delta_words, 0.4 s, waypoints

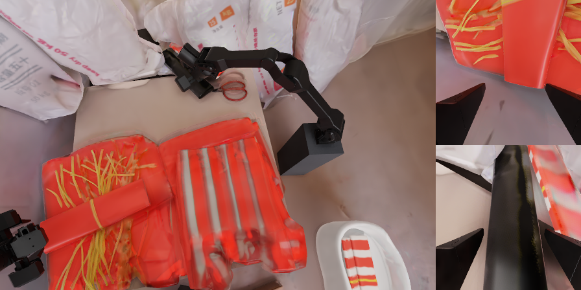R -114 724 588, -38 81 45, 77 0 64, 86. L -537 633 -45, -22 92 31, 38 38 -85, 86. Camera 1184, -1 94 35, 100 1 0

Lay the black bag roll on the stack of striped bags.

R left 21 down 29 away 21 ccw 1 L tipaway 0 open 1
